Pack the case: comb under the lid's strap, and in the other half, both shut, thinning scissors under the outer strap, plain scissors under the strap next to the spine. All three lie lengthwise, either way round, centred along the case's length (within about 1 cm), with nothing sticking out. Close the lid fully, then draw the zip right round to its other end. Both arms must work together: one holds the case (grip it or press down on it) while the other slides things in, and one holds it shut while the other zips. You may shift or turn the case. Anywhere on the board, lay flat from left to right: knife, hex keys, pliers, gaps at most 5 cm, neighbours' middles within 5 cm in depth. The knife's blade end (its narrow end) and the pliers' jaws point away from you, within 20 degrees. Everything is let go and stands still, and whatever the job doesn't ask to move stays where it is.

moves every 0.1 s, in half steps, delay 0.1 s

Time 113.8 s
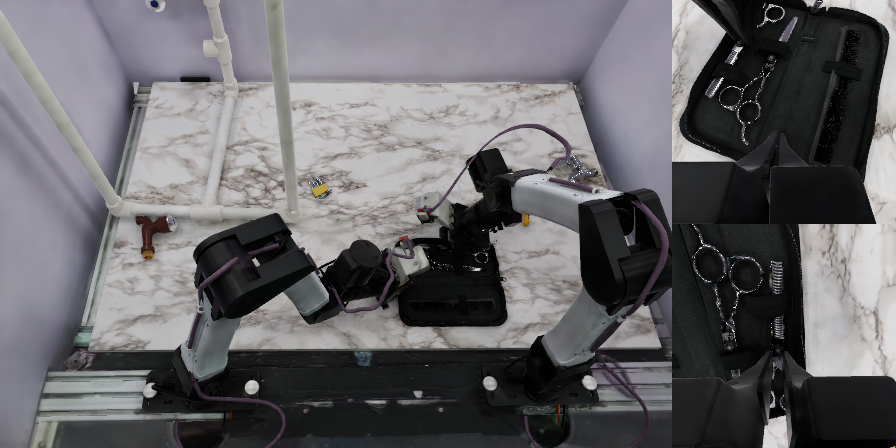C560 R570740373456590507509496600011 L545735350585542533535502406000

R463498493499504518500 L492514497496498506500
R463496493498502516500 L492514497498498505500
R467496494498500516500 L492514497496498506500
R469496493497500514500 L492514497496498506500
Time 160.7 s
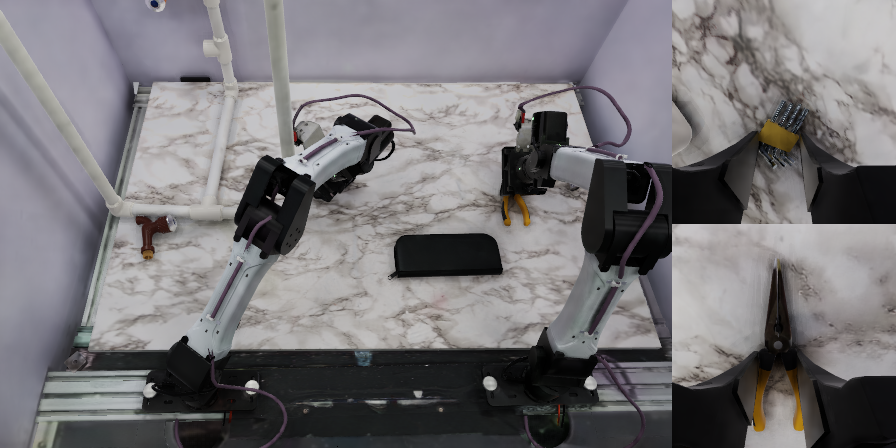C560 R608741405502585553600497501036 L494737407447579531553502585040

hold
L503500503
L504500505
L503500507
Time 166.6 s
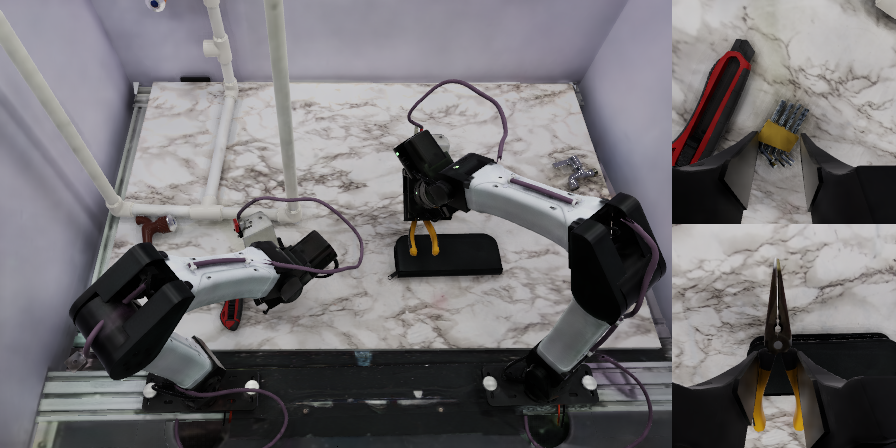C560 R551721377501585552600496503036 L469735350465579551585504552040

L495514487
L496512489
L500508494
hold
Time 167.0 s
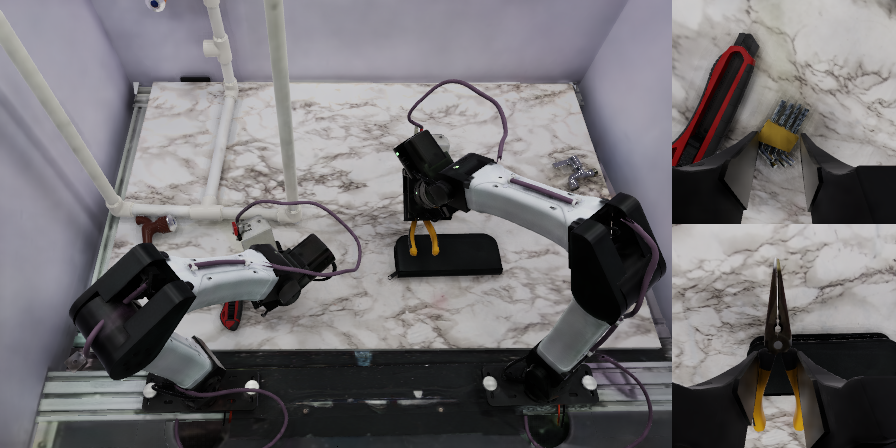C560 R551721377501585552600496503036 L468736349465579550585505552040

hold
hold
hold
hold
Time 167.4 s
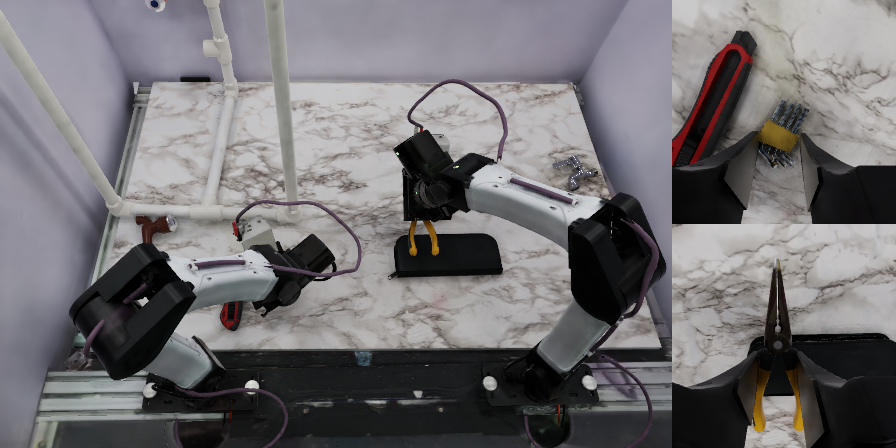C560 R551721377501585552600496503036 L469737349466580550586504552040

L497498499500500500514
L498498501500500500514
L498498501500500500512
hold
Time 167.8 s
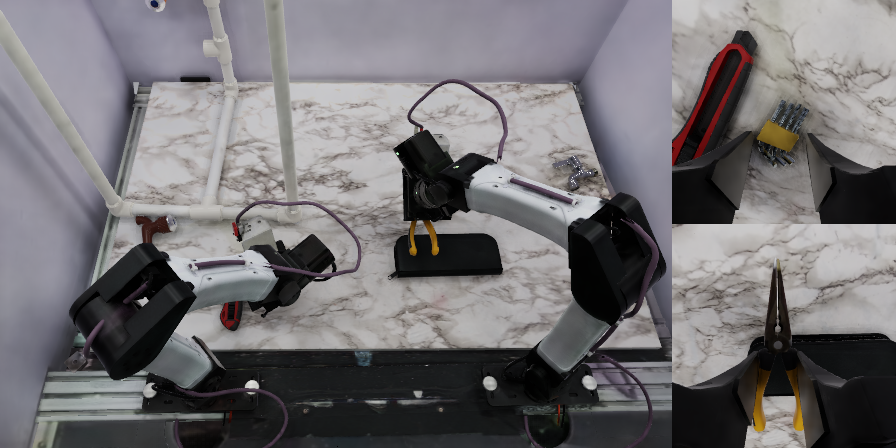C560 R551721377501585552600496503036 L469737348466580550586504551053

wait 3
L500490500
L500480500
R473500487 L500466500
R445498477 L500454500
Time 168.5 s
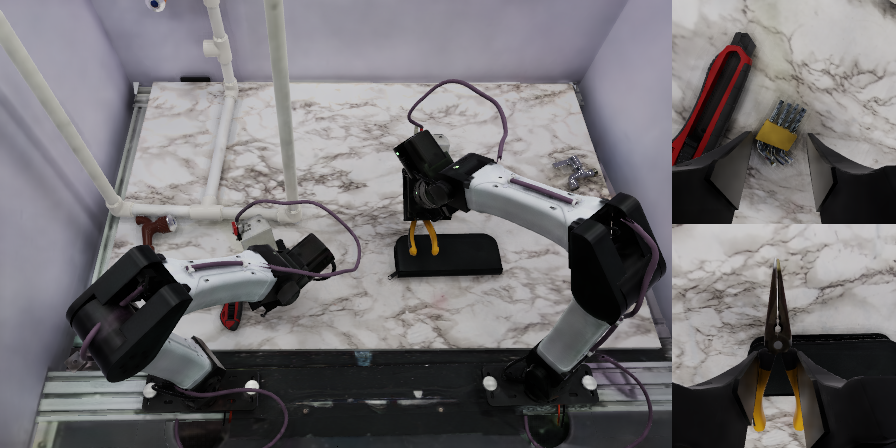C560 R551721377501585552600496503036 L469736349467580551586503551053

R438498473 L503452501
R420498468 L498446505
R419498466 L490446502497502499500
R420496463 L483444500496504500500
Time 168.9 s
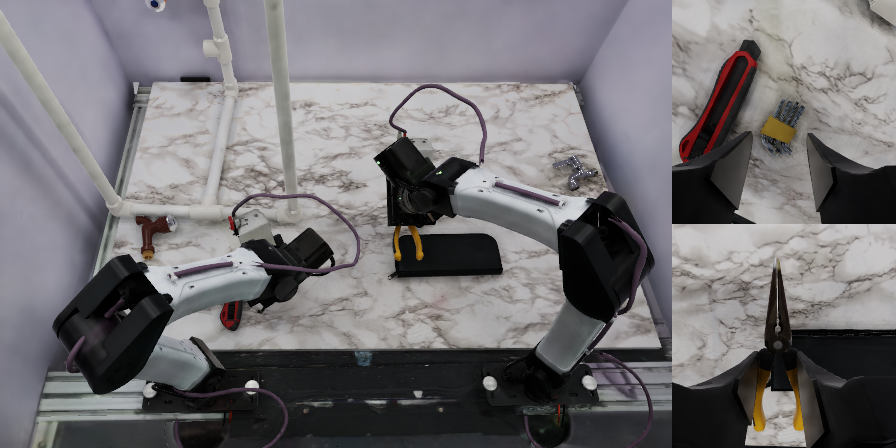C560 R541721374499585553600498505036 L468730349467580551586502551053

R440498468499506496490 L489454500496506500500
R443498465499506496490 L474458500492514501500
R443500465500506494490 L457462500487522501500
R429500462500506494490 L440458501486528497500
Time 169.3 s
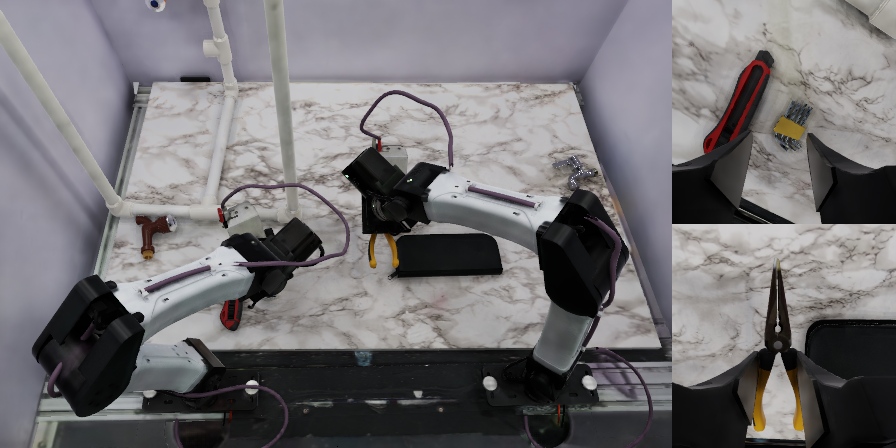C560 R530721370498585553600499505036 L464724349469581550587502550053

R441500466500504494490 L454468497487528499500
R442502463498504494490 L452482489484534502500
R446502463499506492490 L450496483478540505500
R433502462499506492490 L436496485477540501500
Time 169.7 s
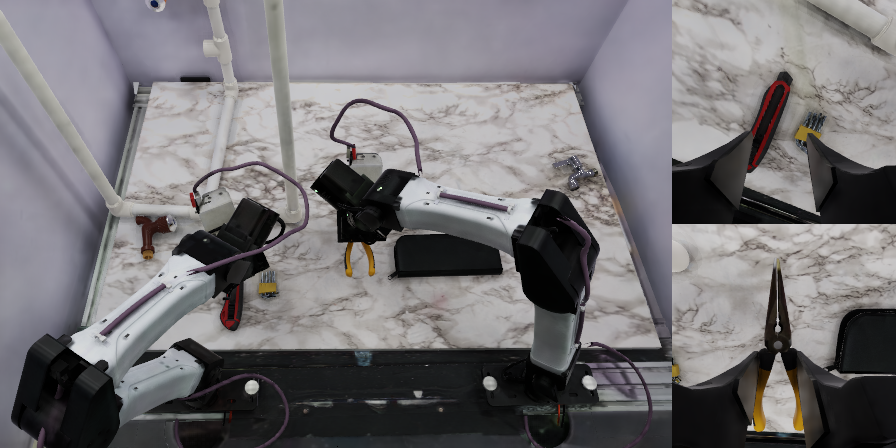C560 R518721366497585553600500506036 L455717350476583551590500543053

R445504464499504492490 L452494489483536500500
R449512460499504492490 L459494490482542499500
R452518461499504492490 L460494492480546499500
R441522461501506491490 L443488497481544497500
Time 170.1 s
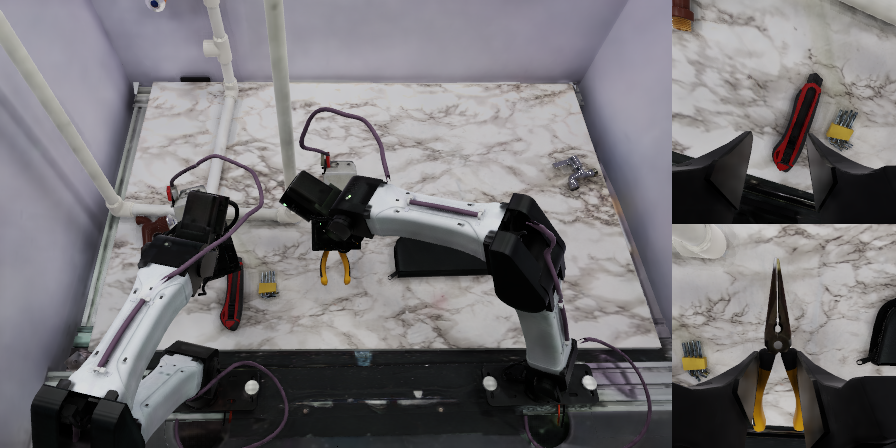C560 R506722361497585553600501505036 L442716348482587545595504532053

R454518467501504491490 L462484502488538496500
R457526463501504491490 L466472512491544495500
R468530468501504491490 L464466517493548494500
R474526478501504491490 L464466517495538493500
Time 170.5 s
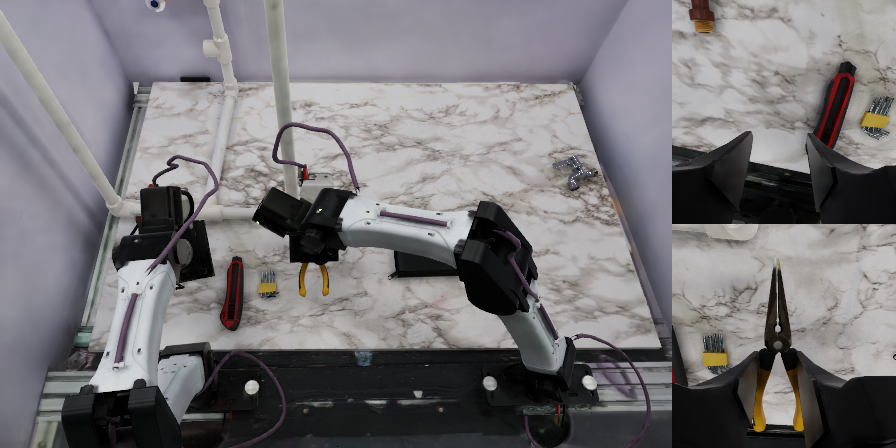C560 R497726357497585552600501505036 L434716346486591540597505522053

R484538481501502491490 L466468516496536495500
R496542484503502490490 L480472515496536495500
R502538488503502492490 L484474515498530494500
R503538490503502492490 L492478516500522496500
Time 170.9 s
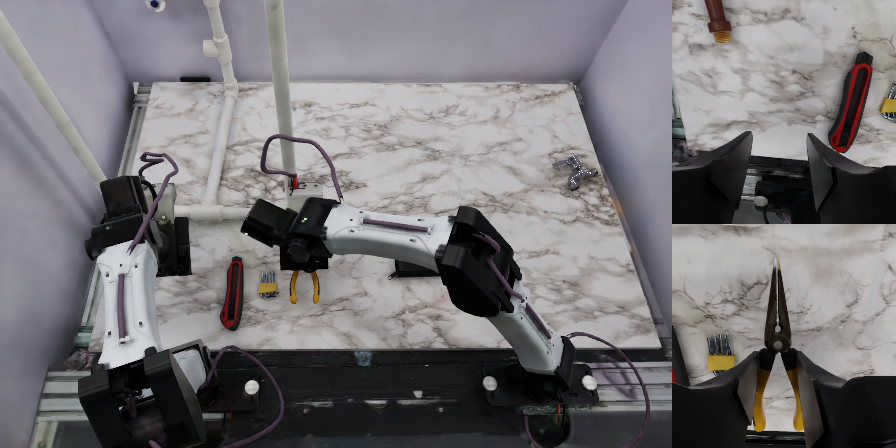C560 R493730356498586552600500505036 L426713347492593536599504511053

R504540490503502492490 L504482516503518497500
R506540489503500492490 L509484516505512496500
R507540486503500492490 L507484519505508496500
R508538488501500493490 L507482519507506495500
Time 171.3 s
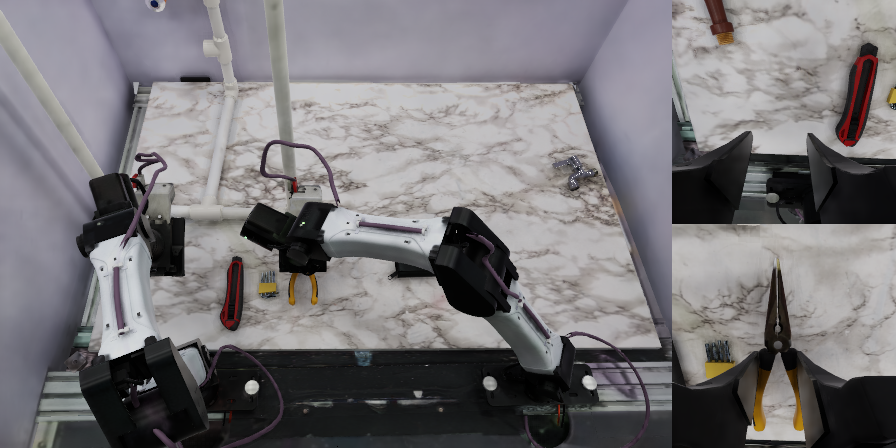C560 R493734356498585552600500504036 L425713346494593535600505505053

R506532487501500493490 L507484519507506495500
R506534489501500493490 L505486517505504496500
R508536488501500491490 L504492511
R510532487501500491490 L502498506
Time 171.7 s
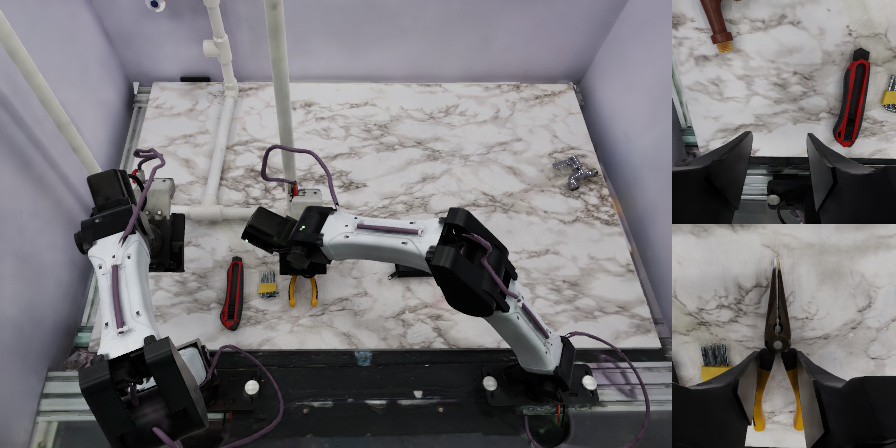C560 R492736356498585552600501504036 L426711348496593537600503503053

R510528487501500491490
R510522487501500491490
R510518487501500493490
R510518487501500493490
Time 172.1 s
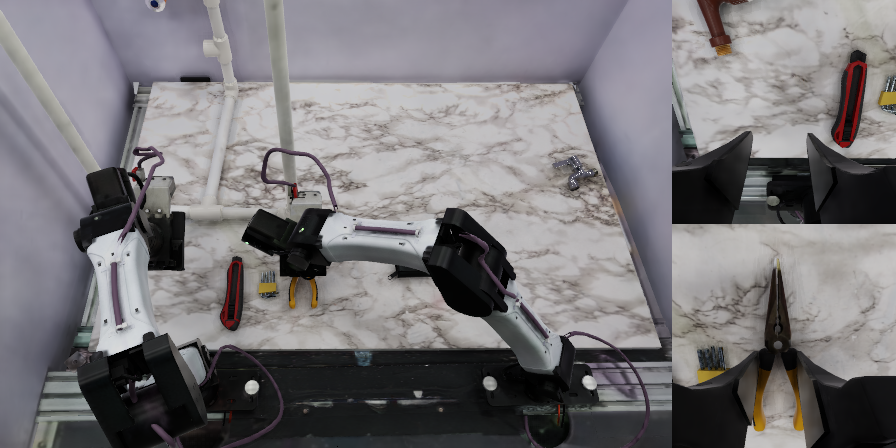C560 R492738356498585552600500504036 L426711349497593538600502502053

R510518487501500493490
R508514488501500493490
R505510491501500493490
R505506496
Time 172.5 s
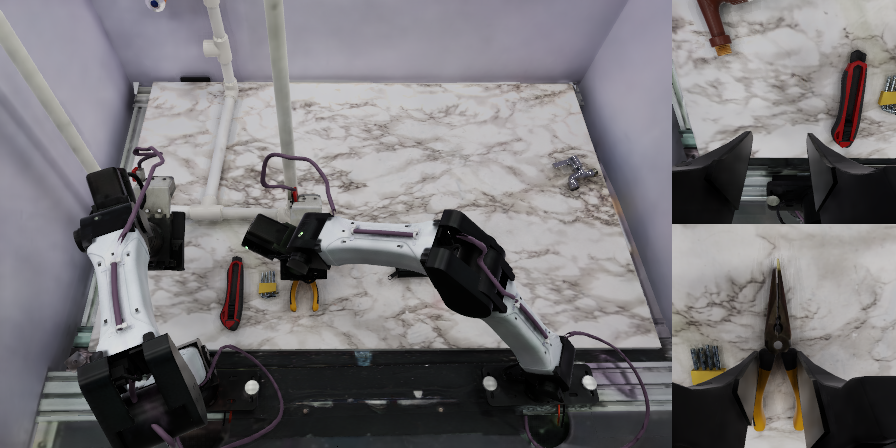C560 R493739355499585552600499504036 L426711349497593538600502502053

R506502500
R507496501
R505494502
R503492501
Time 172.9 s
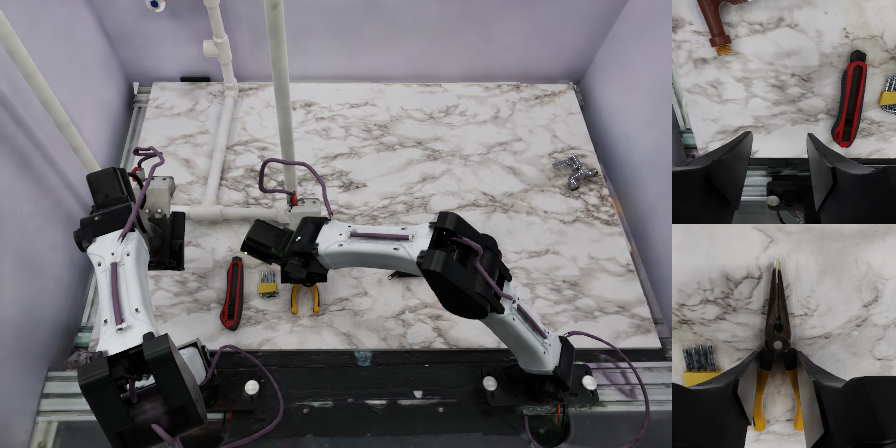C560 R494741354501585553600497504036 L426711349497593538600502502053

R501492502
R499494503
R499494503
R499494503
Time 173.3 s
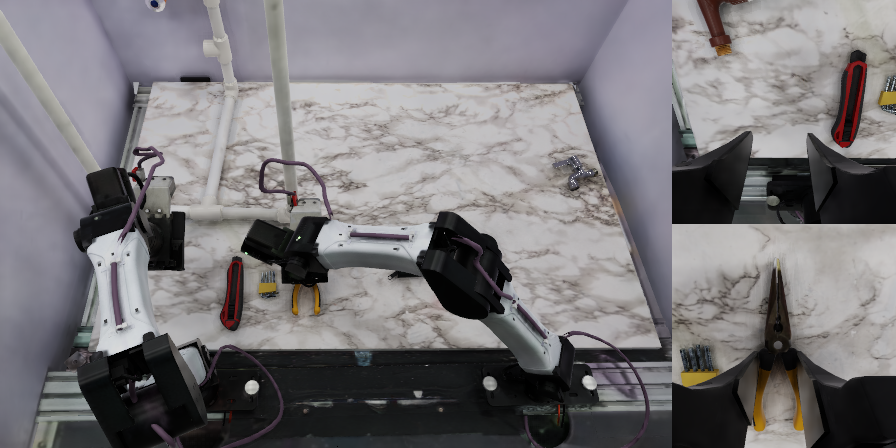C560 R494741354502585553600496504036 L426711349497593538600502502053

R495494504
R495494504
R495494504
R495496504
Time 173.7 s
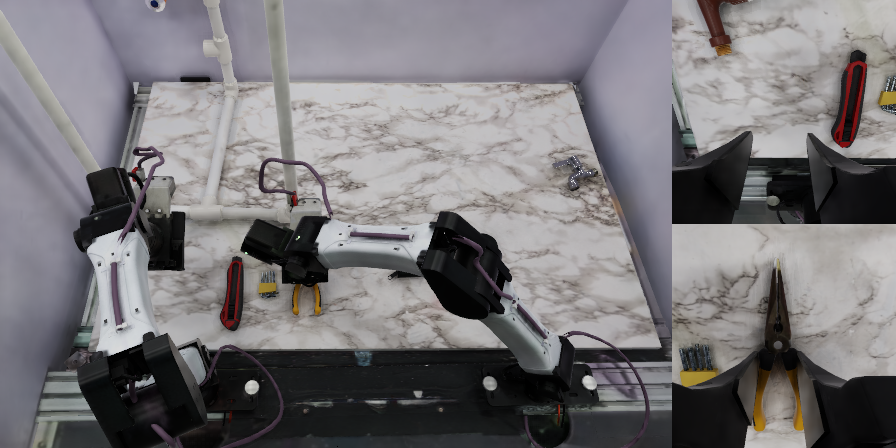C560 R494740354502585552600495504036 L426711349497593538600502502053

R496496501
R496496501
hold
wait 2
R498498501501500502517
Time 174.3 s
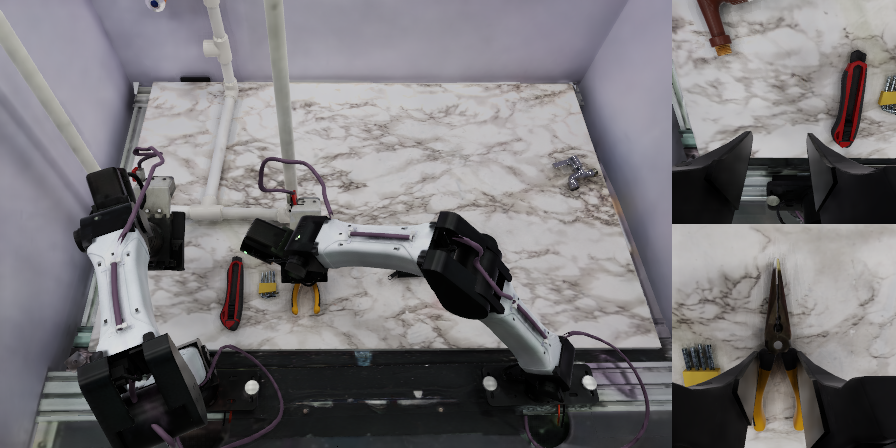C560 R494740354502585553600496504036 L426711349497593538600502502053

R498498501501500502517
R498500501501500502515
hold
hold
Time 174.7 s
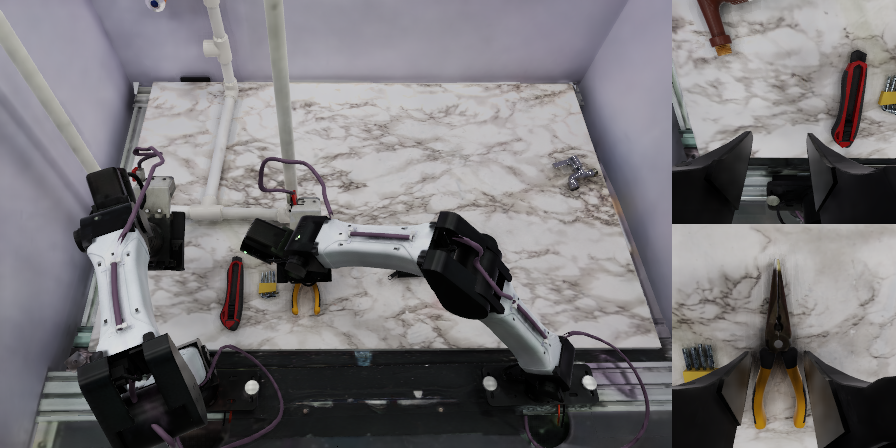C560 R494740354501585553600496504052 L426711349497593538600502502053

hold
hold
R504490499
R504480499
